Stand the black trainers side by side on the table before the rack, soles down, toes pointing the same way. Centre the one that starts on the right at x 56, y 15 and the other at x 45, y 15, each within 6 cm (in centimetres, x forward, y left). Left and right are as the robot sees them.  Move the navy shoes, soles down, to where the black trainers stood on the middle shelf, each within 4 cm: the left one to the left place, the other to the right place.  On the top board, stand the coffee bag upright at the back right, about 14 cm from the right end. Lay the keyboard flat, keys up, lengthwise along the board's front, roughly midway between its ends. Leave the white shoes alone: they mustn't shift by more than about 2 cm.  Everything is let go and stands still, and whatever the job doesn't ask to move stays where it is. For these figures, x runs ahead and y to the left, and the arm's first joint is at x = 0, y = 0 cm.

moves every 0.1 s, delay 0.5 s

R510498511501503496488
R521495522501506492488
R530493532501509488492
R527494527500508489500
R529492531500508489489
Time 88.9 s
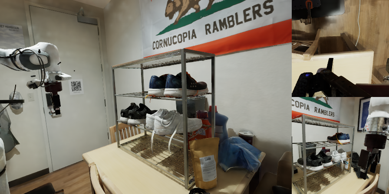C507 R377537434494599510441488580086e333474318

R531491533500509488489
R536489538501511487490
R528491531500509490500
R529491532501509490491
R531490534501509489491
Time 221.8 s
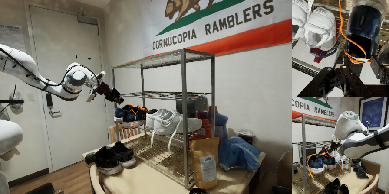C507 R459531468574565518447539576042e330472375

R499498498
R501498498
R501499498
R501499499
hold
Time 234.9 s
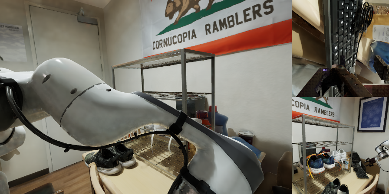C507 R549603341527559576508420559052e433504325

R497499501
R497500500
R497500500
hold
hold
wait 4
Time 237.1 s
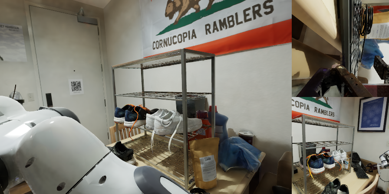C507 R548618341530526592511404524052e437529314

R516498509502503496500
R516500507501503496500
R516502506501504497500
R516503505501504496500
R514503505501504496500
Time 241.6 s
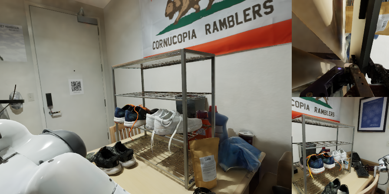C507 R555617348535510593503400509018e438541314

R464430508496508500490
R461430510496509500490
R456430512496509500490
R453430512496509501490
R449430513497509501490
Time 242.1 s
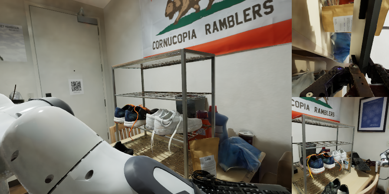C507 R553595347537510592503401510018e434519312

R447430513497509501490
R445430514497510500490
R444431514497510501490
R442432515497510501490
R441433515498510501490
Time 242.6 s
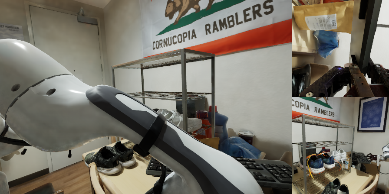C507 R547570349546511588502401511018e422494317

R441433515499510502490
R441432515500510502490
R441432516501510502490
R442432516501510501490
R443432517502510501490
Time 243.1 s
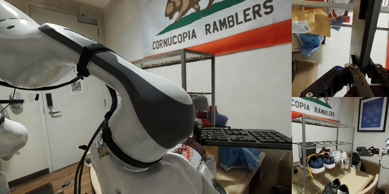C507 R535543353553510584499401512018e404473328

R445432518502510501490
R448432519503510500490
R450432520503511500490
R454433521503512500490
R456433522503512500490
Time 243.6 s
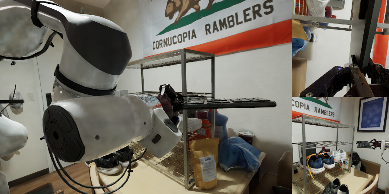C507 R521517359560509580499401512018e381462346

R459434523504512500490
R461435524504512499490
R465437526504513499490
R467440529504513499490
R470444535504513500490
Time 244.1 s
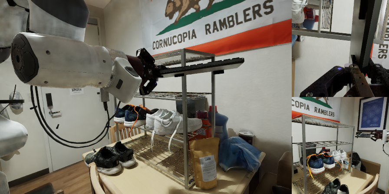C507 R507488370566506575497401510018e355462364

R472445539504513500490
R477454538504512500490
R482463534505511500490
R486471529505511500490
R493481514505509500490
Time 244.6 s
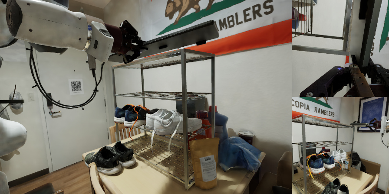C507 R497464384573503568496400509018e336469374

R496486514504509501490
R497488517504509501490
R497488524504510501490
R497489516504509500490
R496490519504508499490
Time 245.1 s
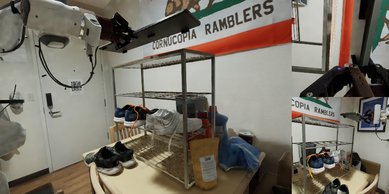C507 R489451404578503562497400508018e326476381

R496490519504508499490
R497490524504508499490
R498490516503508499490
R497489518503508498490
R497488518503509498490
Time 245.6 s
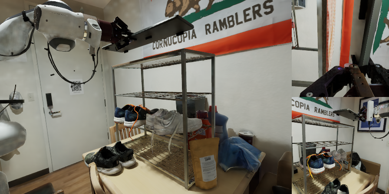C507 R488450416580504559499400507018e325479384

R498488522503509498490
R499488514503509498490
R501489516503509498490
R502489516503510498490
R503489518503510498490
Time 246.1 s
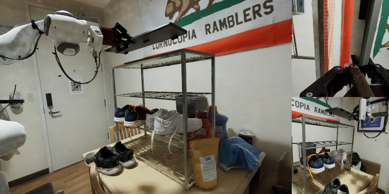C507 R486450430582504558500400506018e324481387

R505493520502511498490
R507498519501512498490
R511509506501513499490
R515516494501513499490
R515514483501512499490
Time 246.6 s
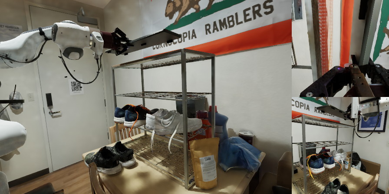C507 R483450445583503556501400504018e324483390

R513511477501511497490
R510509475502509497490
R508506475501509496490
R506506475500508495490
R506505475499508495490
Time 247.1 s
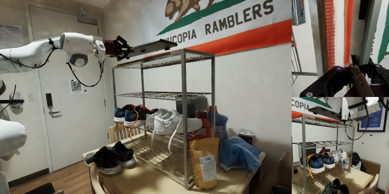C507 R483457458585506552504400504018e326485395

R506504474498508494490
R507504474498508495490
R507506476499508496490
R507507477499507496490
R507508477499507496490
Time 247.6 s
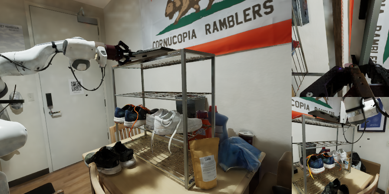C507 R484462459586505551506400501018e327487398

R507507477499506497490
R507505477499506498490
R507504477499506498490
R507503477499506498490
R507503477499506498490
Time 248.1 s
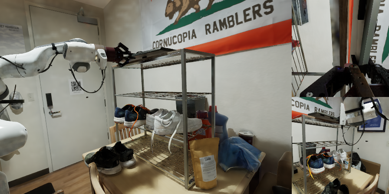C507 R484464459586503551503400501018e326489399

R507503477499506498490
R507503477499506498490
R507503478499506498490
R507502482499504499490
R505502488
R503502494
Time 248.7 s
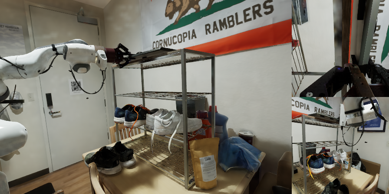C507 R484464459587503550503400501018e325491400

R501501499
R500501502
R500501502
R500501502
R500501502
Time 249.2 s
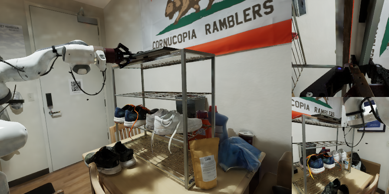C507 R485465453589501546501400501018e325493402

R500501502
R500501502
R500501502
R500501502
R500501502
R500501502499500500532
R500501502499500500532
R500501502500500501532
R499500504501499501523
R497499505502499500514
R496498506502499500506
R496497506
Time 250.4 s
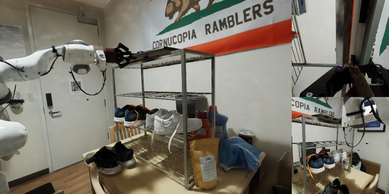C507 R486465452589502545501400503027e325493402

R497497505
R499497503
R500498501
hold
hold
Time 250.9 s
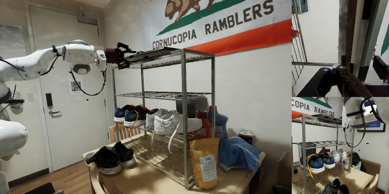C507 R486466452589503546502400503050e325492402

hold
R490499489
R478499480
R474500477
R466500471
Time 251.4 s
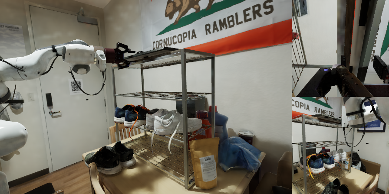C507 R485465453589502546502400502050e324492401

R462501468
R470490473
R478480480
R497484496
R513494507
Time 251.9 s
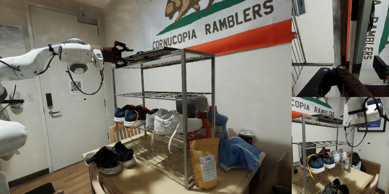C507 R481463449589501546501400499050e321492397

R523503514
R524504513
R523502513
R519500512
R516499512
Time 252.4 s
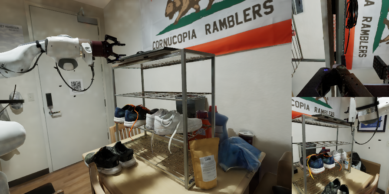C507 R473457445589500546500400501050e316491391

R514500512
R514501512
R514502511
R514502511
R514503511
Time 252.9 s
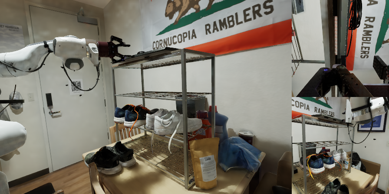C507 R479457448589501545501400502050e321489394

R512503509
R510504507
R508504506
R507504505
R506505504
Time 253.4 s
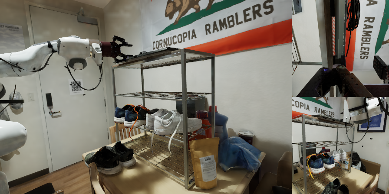C507 R482457451589501545500400501050e324489397

R506505504
R506505504
R505504503
R504503502
R502502501
R501502500
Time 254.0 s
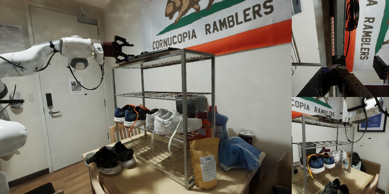C507 R484456452589501545500400501050e325488398

hold
hold
hold
hold
hold
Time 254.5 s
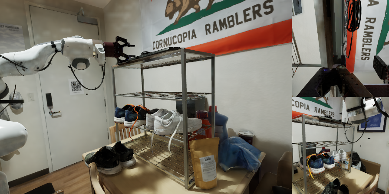C507 R485457453589501546501400501050e326488398

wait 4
R496507486497499501500
R493512473496499502500
R492513469495499502500
R496515460490497502500
R499513458486493501500
R499508464487492500500
R506511464486491500500
R512514466485490501500
R512514472486490501500
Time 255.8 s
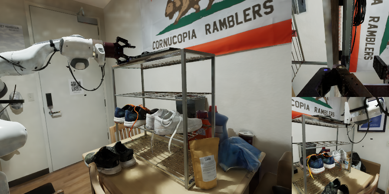C507 R486460448588505546503400503050e326487396

R515516471485489500500
R517518470484489499500
R516517472486490498500
R518519470486489498506
R520520470485489497506
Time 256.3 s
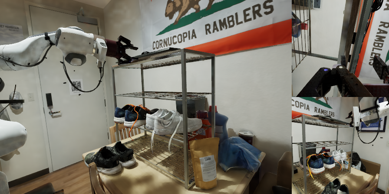C507 R491466434583516554504403522050e327482391

R520520470485489497500
R521521470485489497505
R522520470485488496505
R523518472485488496500
R525518471485488496505
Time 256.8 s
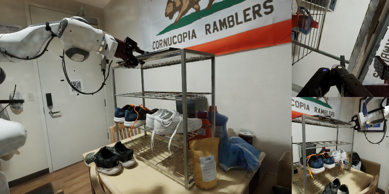C507 R499473424575525561500408538057e335474385

R526519471486488496505
R526520471486488495500
R526522472486488495505
R526523472486488495505
R526524473486488496500
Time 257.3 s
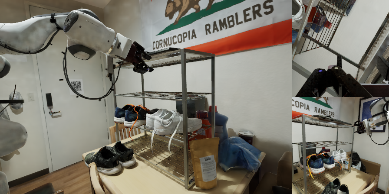C507 R507483411568534565491416553063e346468379

R519515482489490497500
R519516483489490497505
R520518483489490496505
R522523480487489496500
R518518485490491497500
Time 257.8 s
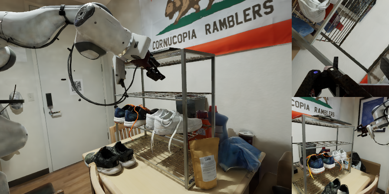C507 R516492400562542567482425564072e358463372

R520521486490491497500
R522523486489491497500
R524528485487490496500
R520520490490492497500
R524523490490492496507
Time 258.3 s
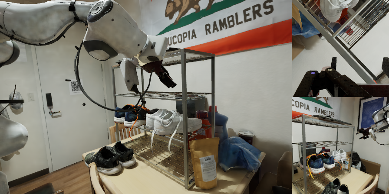C507 R524502390556549567472435571076e370461362

R527526490489492496507
R530531489487492495500
R525523494490494496500
R527525496490493495500
R529527498488492494500
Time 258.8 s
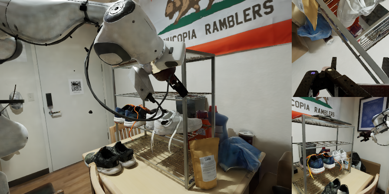C507 R530511384550555567463443574078e381461353

R532532499486491494500
R527525503489493495500
R529526506489493494500
R532528507488493493500
R535532507485492493500
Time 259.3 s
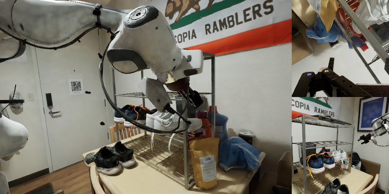C507 R538521378547560564457452576083e390464346

R528524509489493494500
R531525511489493494500
R533527512488493493500
R537530512486492492500
R538534518485491492500
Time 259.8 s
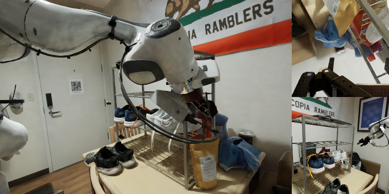C507 R546532376545566560449464578083e400468339

R538534520485491492500
R535530521487492493500
R529522520489494494500
R523515521490494494500
R517509522490495495500
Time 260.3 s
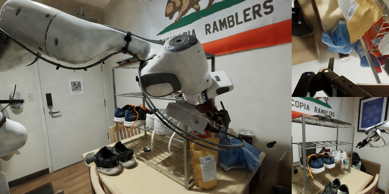C507 R557545376544572554441478577083e412476336

R513506523491495495500
R510504523491496495500
R508503521492497496500
R508503519493497496500
R507502518493498496500
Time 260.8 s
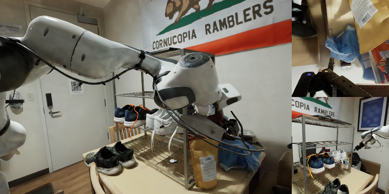C507 R565555380543576549435488575083e421483337

R508502517493498497500
R507502517493498497500
R507500516495499497500
R506498514496499497500
R505497512496500497500
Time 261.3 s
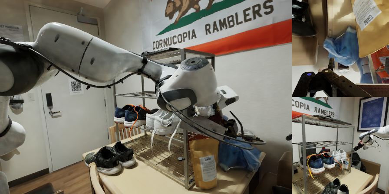C507 R566558384543577547431494573083e423485339

R505496511496500498500
R505496511496500498500
R504496512496500498500
R504496512497500498500
R502497509
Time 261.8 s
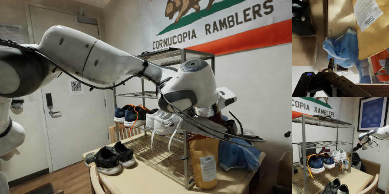C507 R567560386542578546430496572083e424486341

R501499503
R500500498
R500500495
R499500496
hold
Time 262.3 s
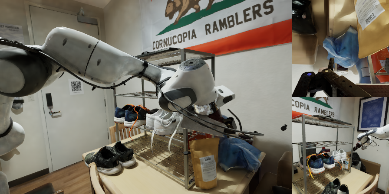C507 R568559389544579543430500571083e425486342

R498499501
R498499501
R498499501
R498499501
R498499501
